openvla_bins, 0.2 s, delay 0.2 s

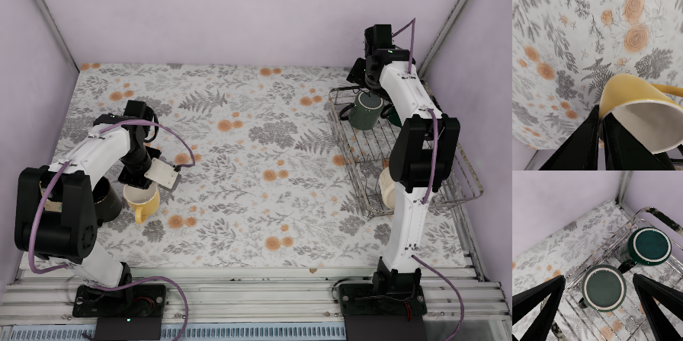R 333 -239 1059, 28 -3 96, 84 50 -23, 93. L -273 25 960, -3 43 90, -29 86 -42, 6. Camera 939, 4 -51 -86

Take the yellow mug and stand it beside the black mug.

128 128 128 128 129 128 255 128 128 128 128 128 128 0
